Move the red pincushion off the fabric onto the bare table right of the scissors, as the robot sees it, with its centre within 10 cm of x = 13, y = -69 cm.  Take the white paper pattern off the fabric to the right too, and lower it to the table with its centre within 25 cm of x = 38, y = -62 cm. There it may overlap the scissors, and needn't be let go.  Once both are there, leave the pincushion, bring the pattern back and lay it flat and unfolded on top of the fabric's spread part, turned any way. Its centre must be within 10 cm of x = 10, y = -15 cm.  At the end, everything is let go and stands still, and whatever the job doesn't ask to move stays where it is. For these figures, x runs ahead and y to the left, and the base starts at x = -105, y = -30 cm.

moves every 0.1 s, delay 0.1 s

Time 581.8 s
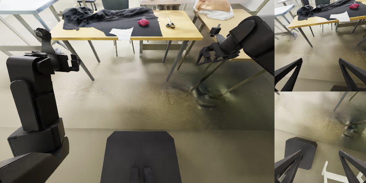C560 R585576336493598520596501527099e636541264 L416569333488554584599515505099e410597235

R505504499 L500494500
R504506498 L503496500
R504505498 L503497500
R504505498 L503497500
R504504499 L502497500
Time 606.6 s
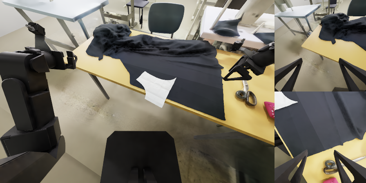C561 R605580317483597514570502571072e647522241 L417567332489553584599516503099e408595235

R475493519504488501500
R475497517503488500493
R474494517503486499493
R475493517503489501500
R474497514502488501500e491497526
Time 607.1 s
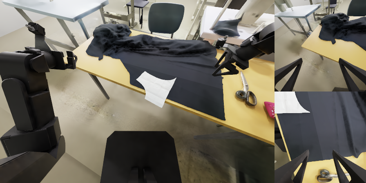C561 R590579324477597512551502586064e643529253 L417567332489553584599516503099e408595235

R474498513502486499500e489493529
R477496513502488499500
R472498512501487500495
R472499511501486499495
R474496512502488500500e487491526
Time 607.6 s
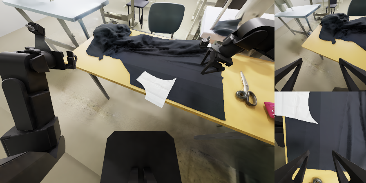C560 R575577330475597506528502596059e635526267 L415563335489553584599516503099e406591238

R472496510502488500500e486487526
R475497510502486498500
R474499509502488500500
R471500508502488500494
R471498508502486499494e480488527
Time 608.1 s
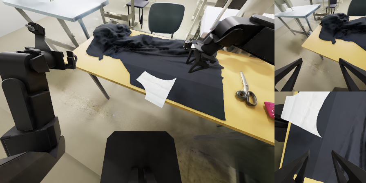C560 R561578332474596500506501600057e627525280 L415563335489553584599516503099e406591238

R472497508502488500500e480484526
R473496508502487498500
R473500506502486498500
R471500506502488499500
R470498506502488500494e475491523
